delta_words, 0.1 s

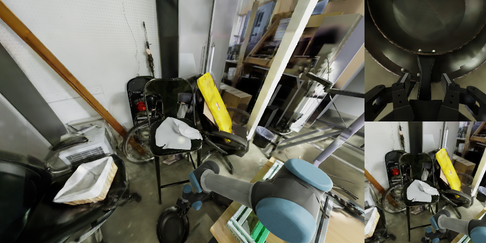R 27 1327 425, -13 97 -21, -84 0 55, 51. Camera 1396, 1 57 82, 100 -2 0

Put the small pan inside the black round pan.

R right 1 up 13 away 2 tipaway 0 close 1
